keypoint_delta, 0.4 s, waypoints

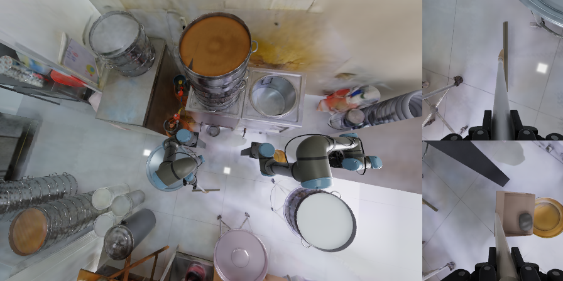R 771 1074 -54, -37 93 -4, 78 34 52, 19. L -281 1296 -297, 1 91 -42, -5 42 91, 22. Camera 1318, -9 99 13, 100 9 0

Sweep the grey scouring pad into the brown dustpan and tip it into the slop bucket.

R571522613499491475468484455 L500500500501490480499509520
